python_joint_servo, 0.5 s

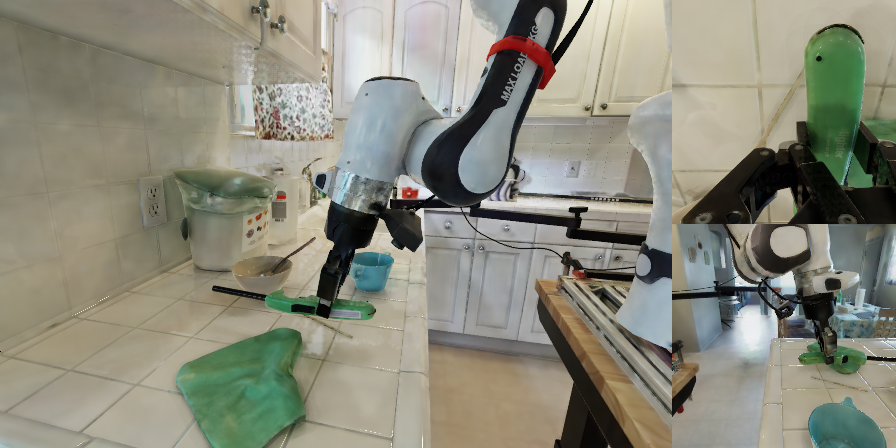R joints 18 19 -4 -137 -13 170 25, 542 149 61, 25 1 -97, -4 100 0, 37. Camera 402 618 311, 25 -94 -23, -96 -27 1
arm.servo_j([0.321, 0.331, -0.064, -2.387, -0.231, 2.975, 0.439])
arm.gripper.move(0.037)

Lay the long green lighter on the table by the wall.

arm.servo_j([0.158, 0.472, 0.087, -2.142, -0.171, 2.885, 0.163])
arm.gripper.move(0.000)
